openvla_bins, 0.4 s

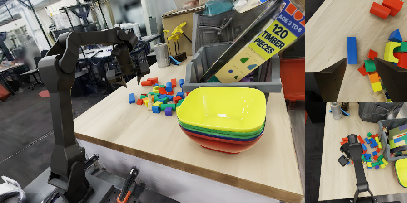R -96 -82 770, 13 63 77, 97 -24 3, 54. Camera 353, -21 -86 -46

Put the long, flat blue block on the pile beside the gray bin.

123 131 129 126 127 127 160
